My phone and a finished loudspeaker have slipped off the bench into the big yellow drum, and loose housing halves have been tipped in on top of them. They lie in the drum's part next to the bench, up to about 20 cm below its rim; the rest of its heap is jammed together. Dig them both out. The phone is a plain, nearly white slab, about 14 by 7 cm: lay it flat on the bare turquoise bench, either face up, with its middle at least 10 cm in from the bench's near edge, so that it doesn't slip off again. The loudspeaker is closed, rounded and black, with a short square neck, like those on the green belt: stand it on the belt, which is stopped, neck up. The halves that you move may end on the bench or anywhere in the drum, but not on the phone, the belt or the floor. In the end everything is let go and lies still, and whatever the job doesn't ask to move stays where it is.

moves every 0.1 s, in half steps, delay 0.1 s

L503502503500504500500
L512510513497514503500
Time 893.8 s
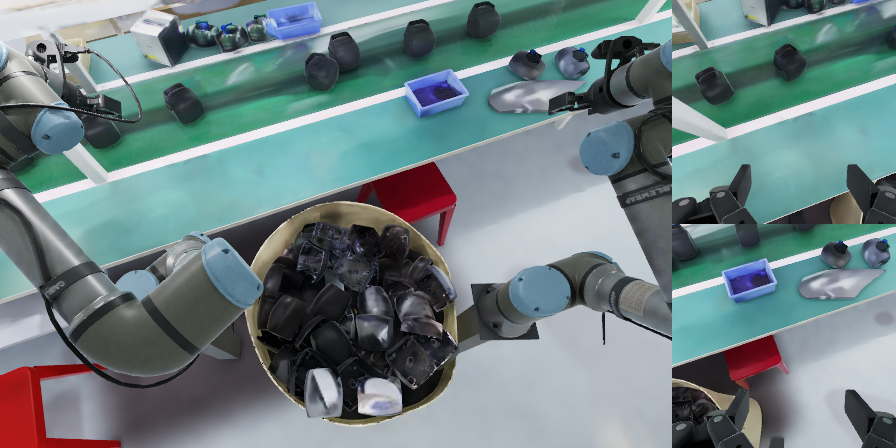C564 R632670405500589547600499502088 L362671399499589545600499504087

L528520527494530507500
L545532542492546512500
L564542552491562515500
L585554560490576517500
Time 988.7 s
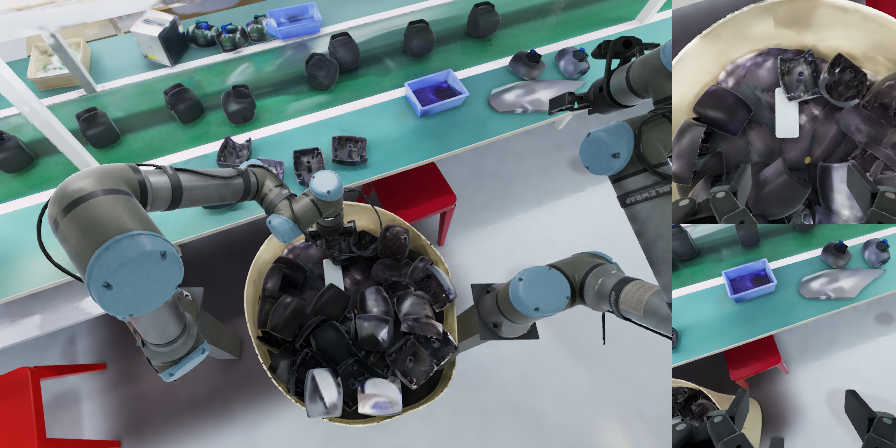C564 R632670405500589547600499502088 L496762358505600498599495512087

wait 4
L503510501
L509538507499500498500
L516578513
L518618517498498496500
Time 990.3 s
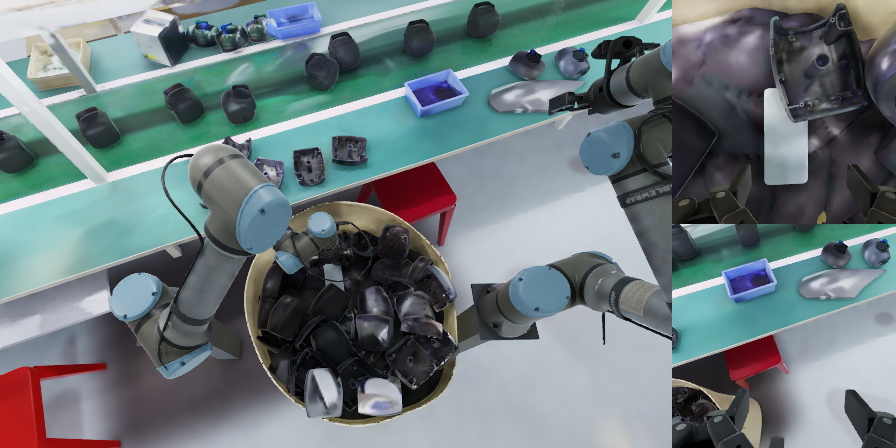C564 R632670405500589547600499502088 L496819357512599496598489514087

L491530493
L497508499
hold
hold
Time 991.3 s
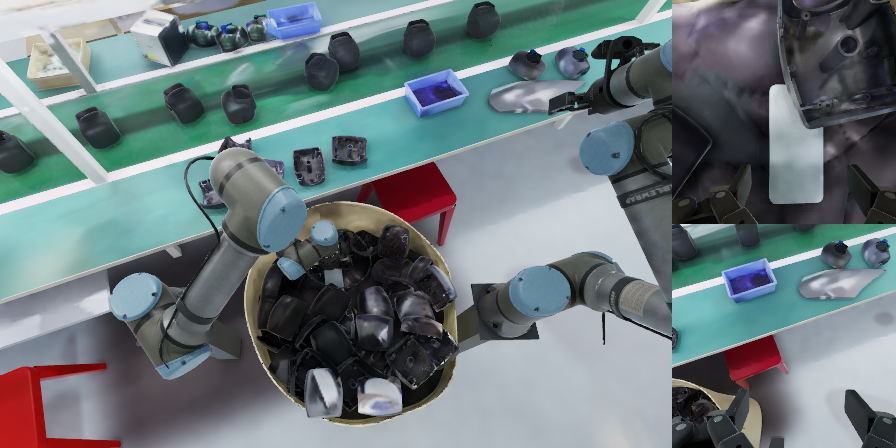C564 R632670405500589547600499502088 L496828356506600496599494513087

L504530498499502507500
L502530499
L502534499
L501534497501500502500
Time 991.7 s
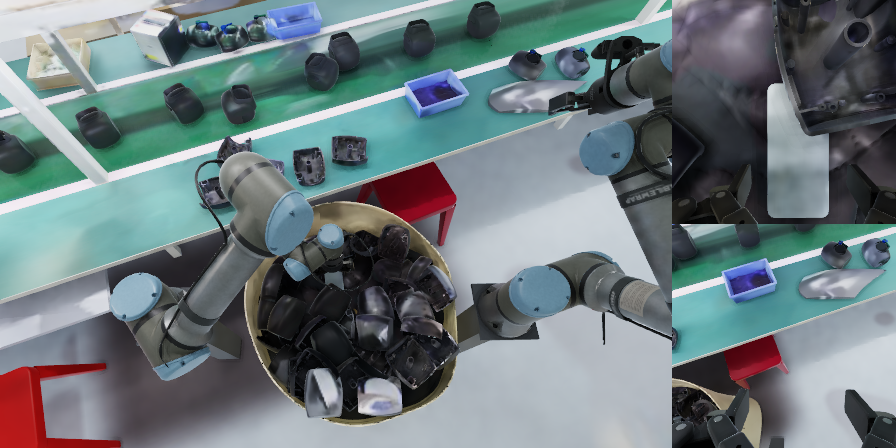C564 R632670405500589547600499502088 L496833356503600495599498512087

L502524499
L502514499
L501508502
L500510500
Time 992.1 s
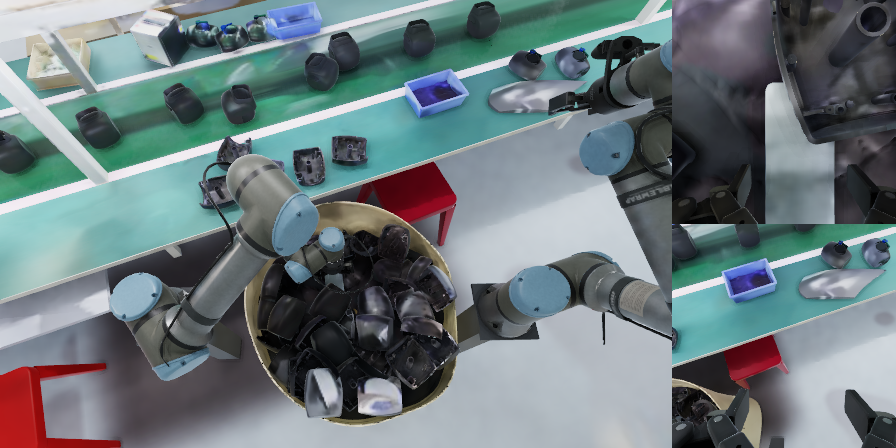C564 R632670405500589547600499502088 L496836356502600496599498512087

L500510500
L502510499
L503510501
L502508499500500500460
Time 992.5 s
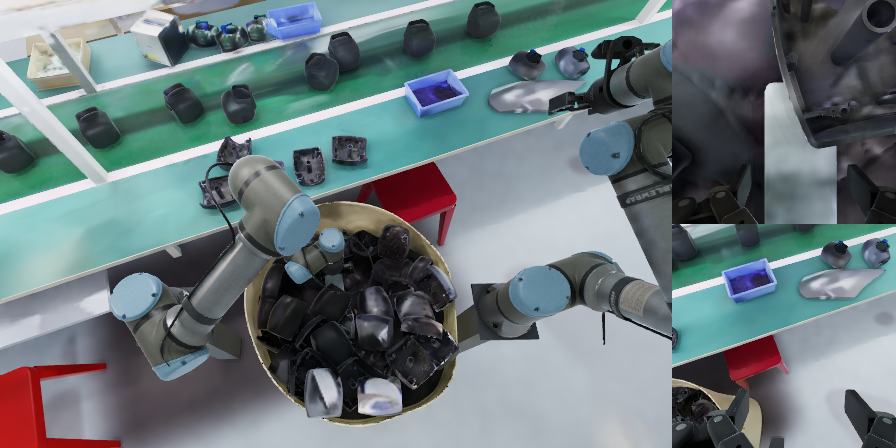C564 R632670405500589547600499502088 L497838356502600496599498512087

L500504500500500500460
L500502500500500500460
L500502500500500500460
L500502500500500500460
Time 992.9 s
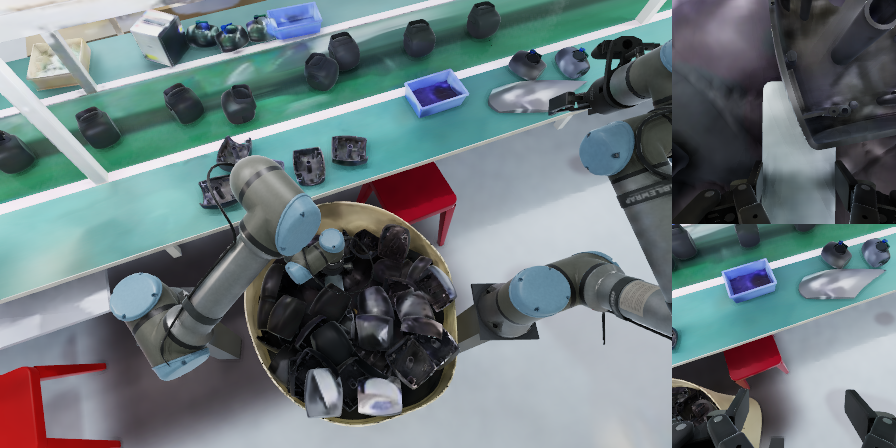C564 R632670405500589547600499502088 L497838356502600496599498512066

L500500500500500500460
L500500500500500500460
hold
hold
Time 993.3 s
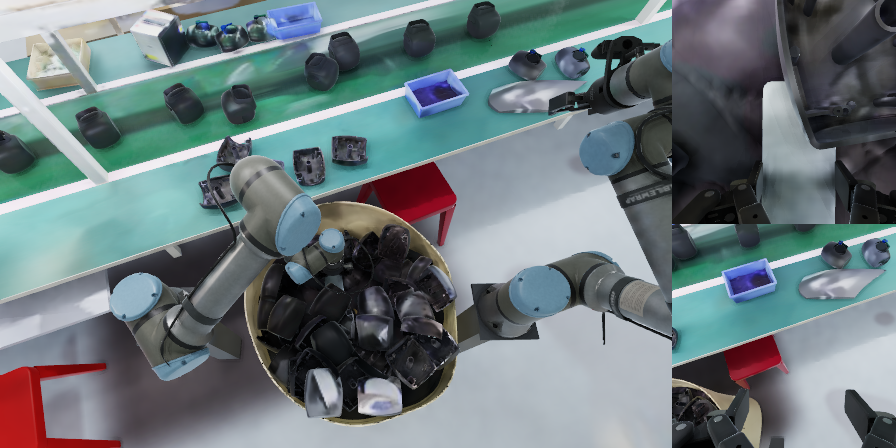C564 R632670405500589547600499502088 L497838356502600496599498512066

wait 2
L494498496500486500490
L487494490500472500490
L481492486500462500490
L482490488500462500490
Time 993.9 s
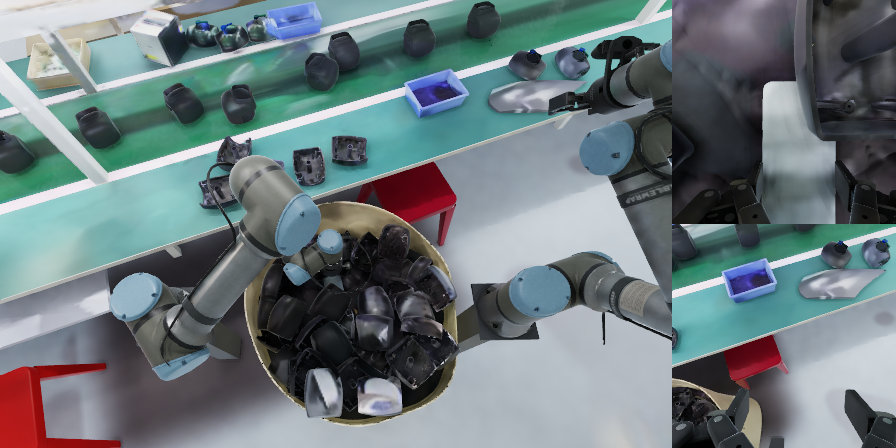C564 R632670405500589547600499502088 L495838354503600496597499525066

L484482492500464500490
L484476493500466500490
L490480497500478500490
L494478502500490500490
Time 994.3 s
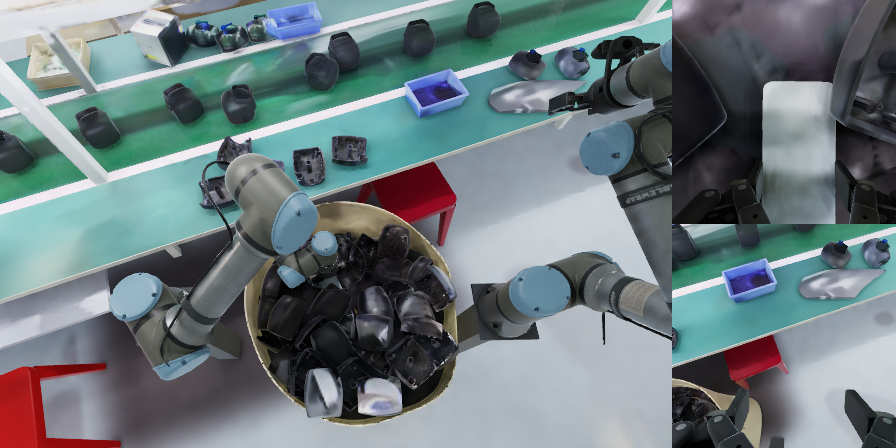C564 R632670405500589547600499502088 L491835352503600496589499545066

L496474506
L494464507
L494466507
L494466507
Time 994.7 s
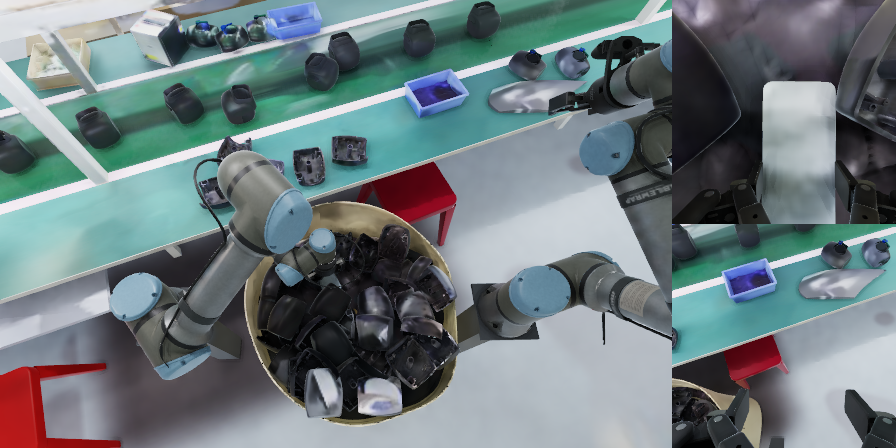C564 R632670405500589547600499502088 L490830353503600496589499545066

L494466507
L493466505
L495476504
L495478504
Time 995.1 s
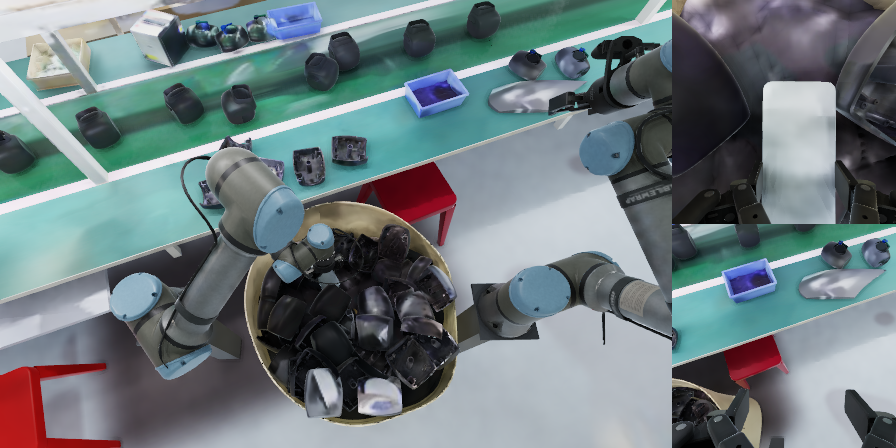C564 R632670405500589547600499502088 L489825354503600496589499545066

L496474506
L494466507
L494466507
L491466506
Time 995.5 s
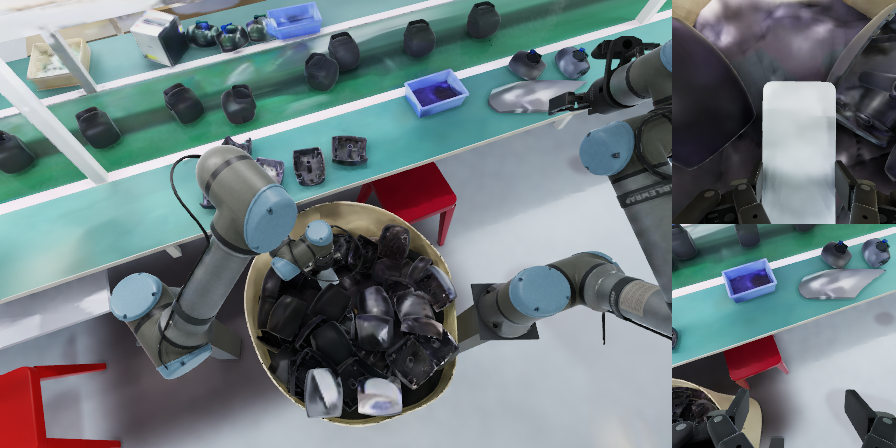C564 R632670405500589547600499502088 L488820355503600496589499545066

L491466506
L491466506
L495478504
L499490503
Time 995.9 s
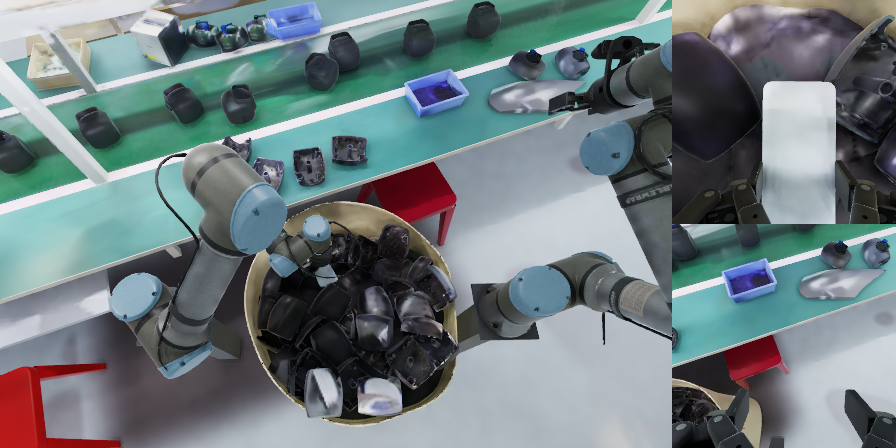C564 R632670405500589547600499502088 L487815355503600496589499545066

hold
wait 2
L500492506
L500474517
L499446535
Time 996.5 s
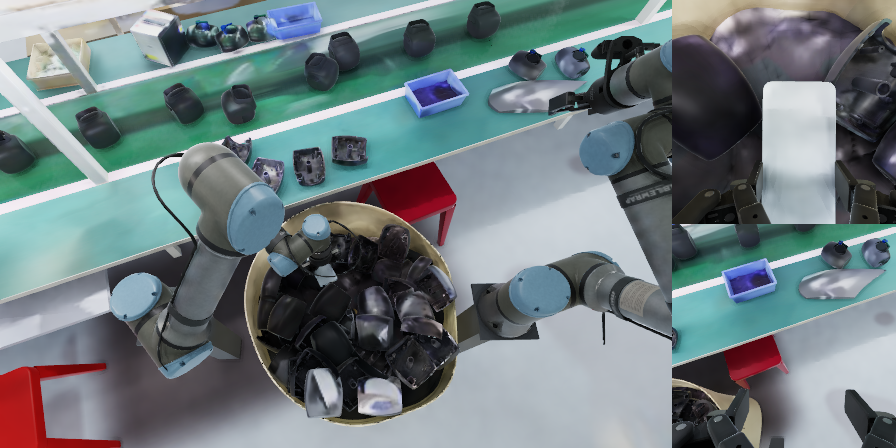C564 R632670405500589547600499502088 L487813356503600496589499545066

L494416550
L488390561
L480366567
L467348567
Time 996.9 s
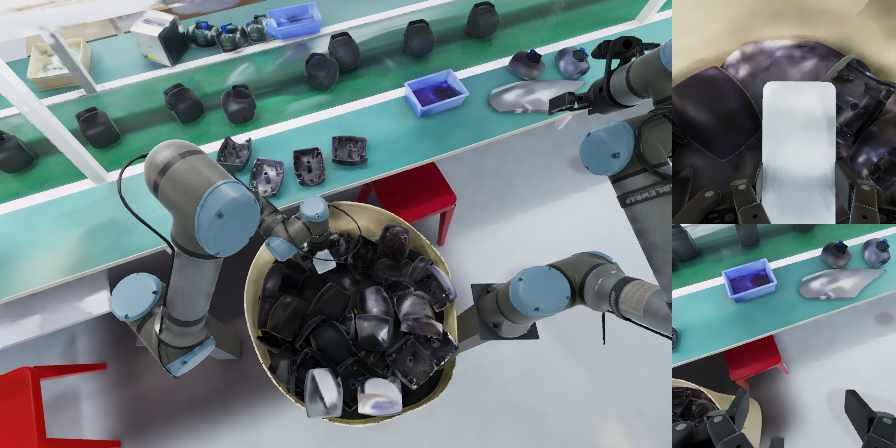C564 R632670405500589547600499502088 L485795366503600496589499545066

L454334562
L440324550
L431320537
L421324519
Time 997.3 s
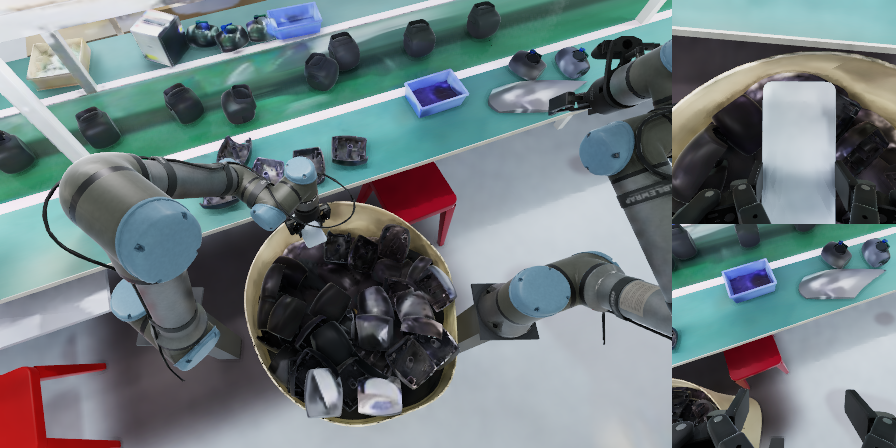C564 R632670405500589547600499502088 L475765375503600496589499545066

L417334503
L416346489
L419364477
L427384469
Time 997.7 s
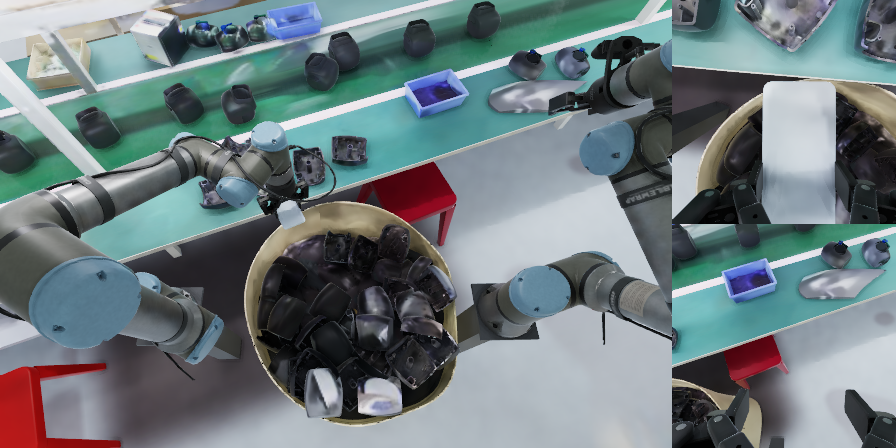C564 R632670405500589547600499502088 L460736374503600496589499545066

L439408467
L454432471
L471458482
L488482492
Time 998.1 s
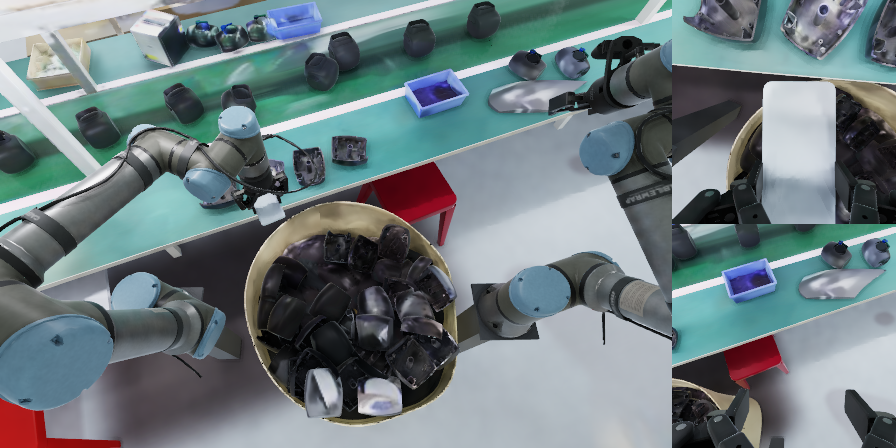C564 R632670405500589547600499502088 L451724369503600496589499545066

L497494499
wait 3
L496502506
L485510521502502499490
L469524545504504498490
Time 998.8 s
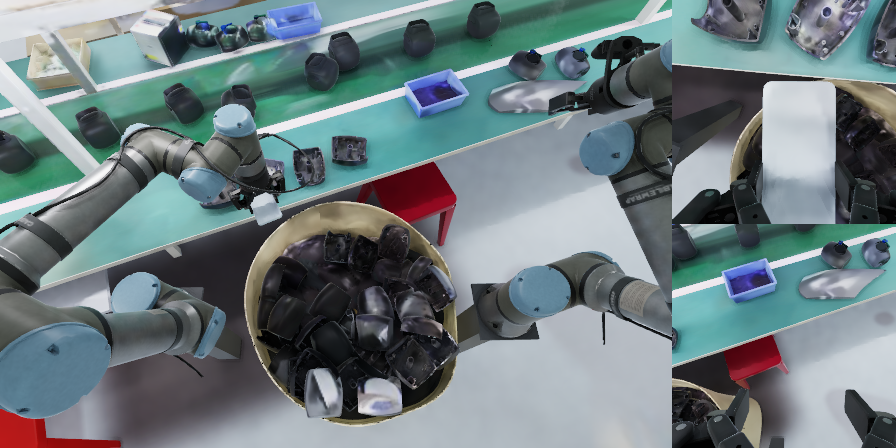C564 R632670405500589547600499502088 L449723370503600497589499545066

L448538564506506498490
L428548579507508497490
L408556587509510496490
L388564591510512498490
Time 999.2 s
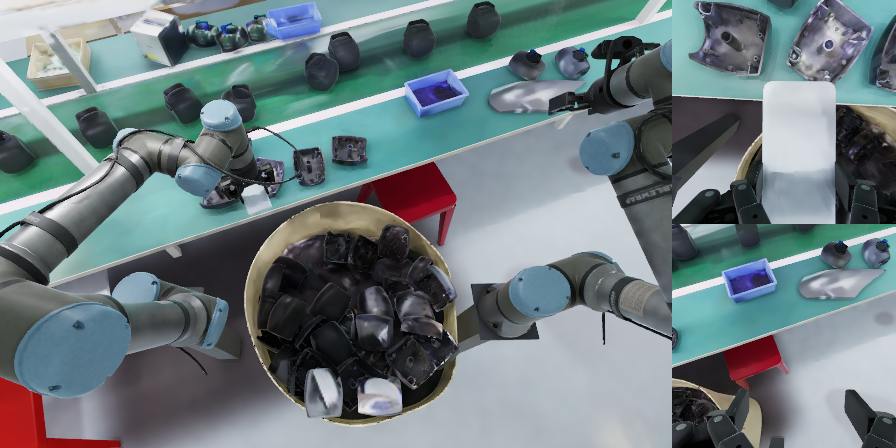C564 R632670405500589547600499502088 L438730383505600501591495540066

L369568588511512500490
L355570578512512502490
L343570566512512502490
L339568550510512504490
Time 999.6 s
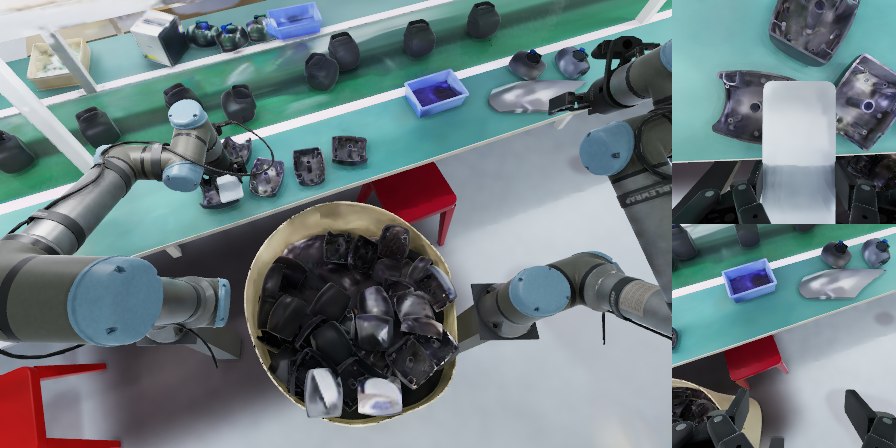C564 R632670405500589547600499502088 L412742398505600508594493533066

L339566533511512506490
L343562516510512509490
L352556502507512508490
L367548491506510509490
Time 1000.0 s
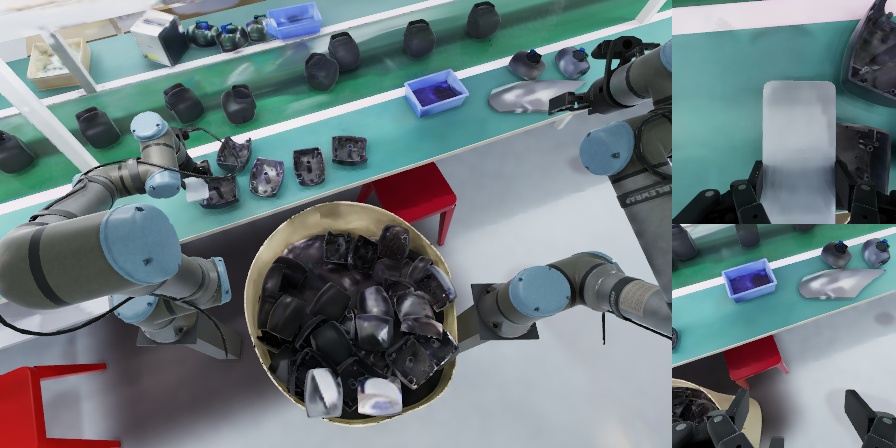C564 R632670405500589547600499502088 L384753403501599514597495525066

L386540484506508509490
L408534481503508507490
L432524482502506506490
L460516486
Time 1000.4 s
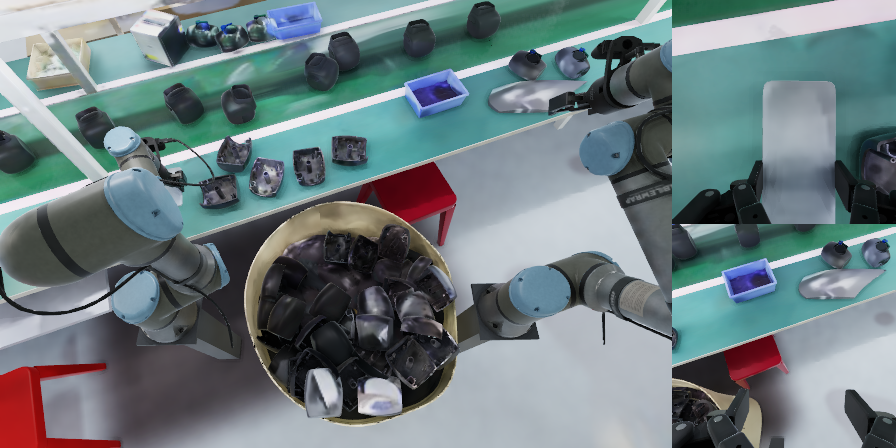C564 R632670405500589547600499502088 L366759400497599517598499520066

L484508492
L497502497
hold
hold
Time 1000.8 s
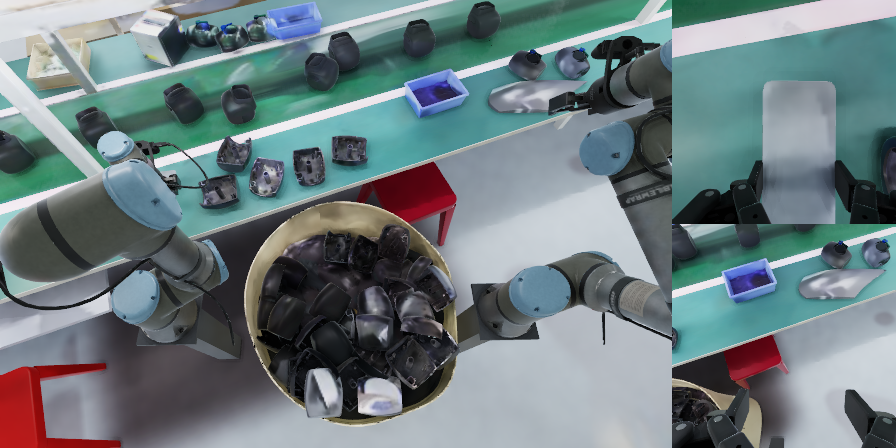C564 R632670405500589547600499502088 L363760399497598517598500520066

hold
L500514500
L500526500
L500534500
L502532499
L502532499
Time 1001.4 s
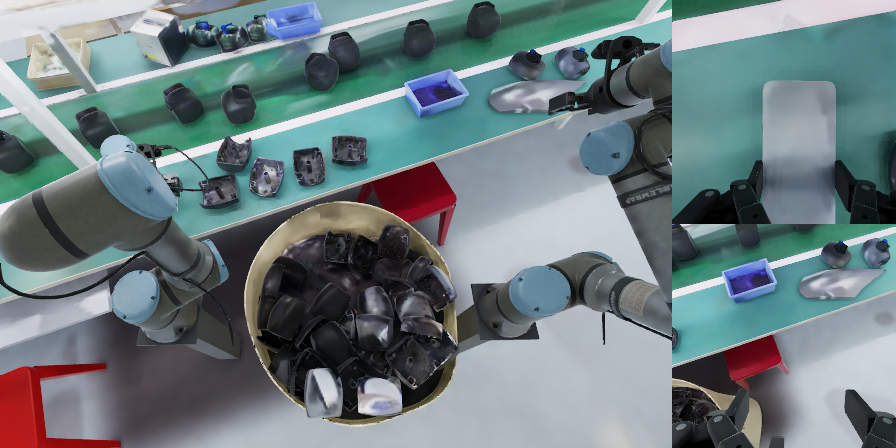C564 R632670405500589547600499502088 L363765399497598517598500520066

L502534499
L500534500498502501490
L502532499
L499520498498502501522
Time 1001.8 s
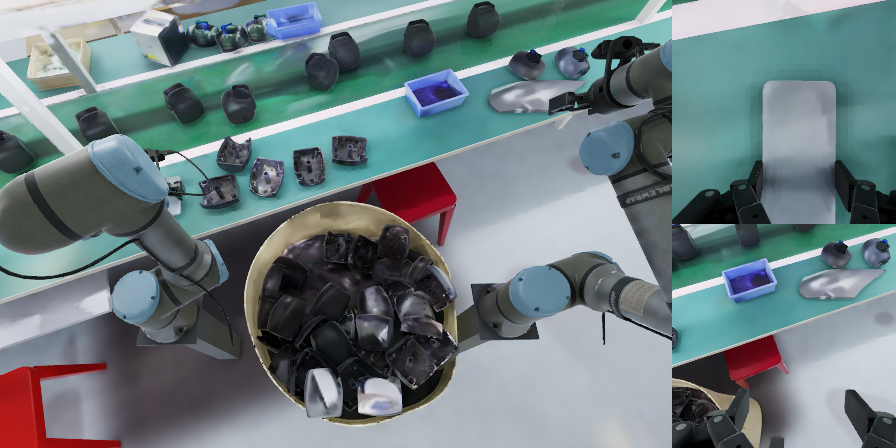C564 R632670405500589547600499502088 L363771399497599517598500519066

L501508497500500500522
L500500500500500500522
L502500499500500500516
hold
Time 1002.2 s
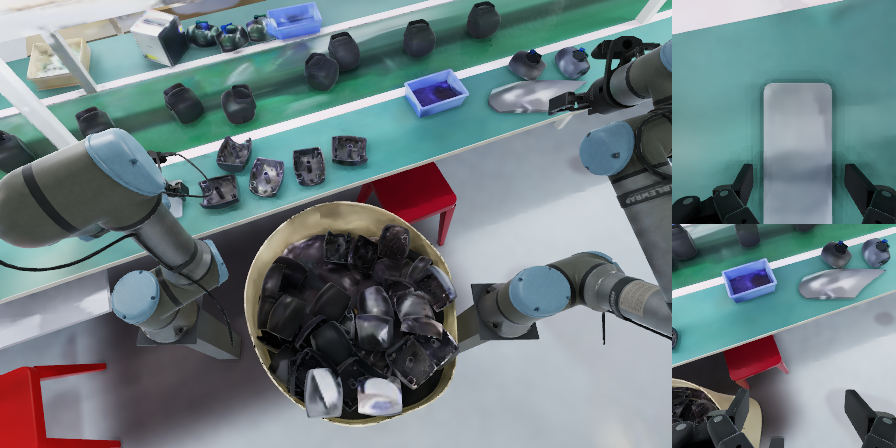C564 R632670405500589547600499502088 L364772399497599517598500519086

hold
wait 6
L499488498
L499476498
L499466498
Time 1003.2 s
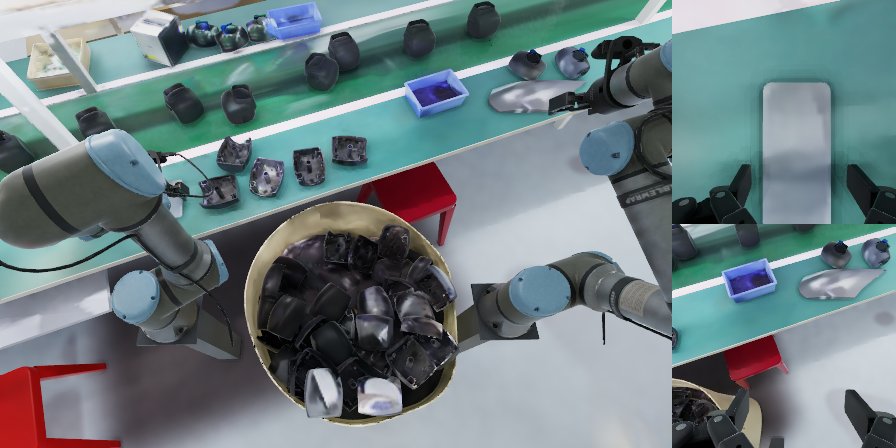C564 R632670405500589547600499502088 L364770398497599516598500519087

L498466501
L499466498
L499466498
L499466498
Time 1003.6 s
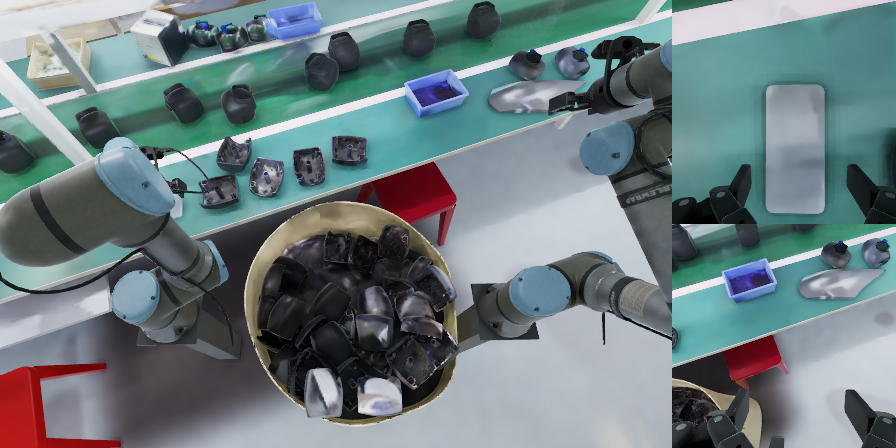C564 R632670405500589547600499502088 L364764398497599516598500519087

L497464499
L497474499
L498486501
hold
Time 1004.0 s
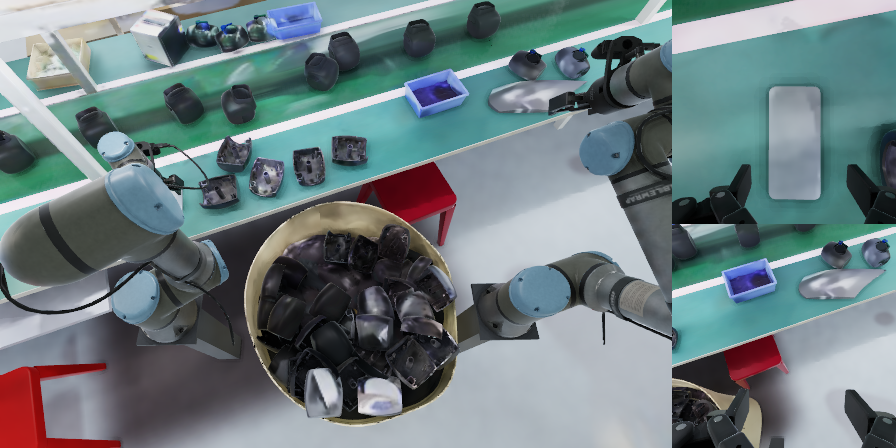C564 R632670405500589547600499502088 L364760398497599516598500519087

hold
hold
hold
hold
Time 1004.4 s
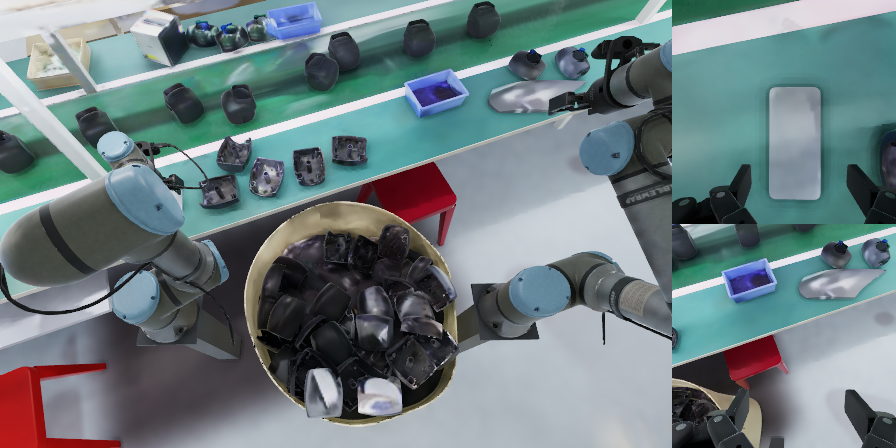C564 R632670405500589547600499502088 L364760398497599517598500519087

hold
hold
hold
hold
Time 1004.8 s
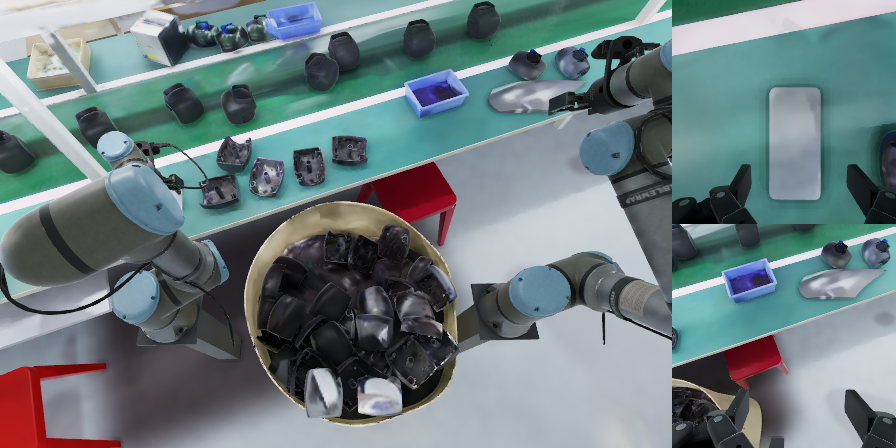C564 R632670405500589547600499502088 L364760398497599517598500519087

hold
hold
hold
hold
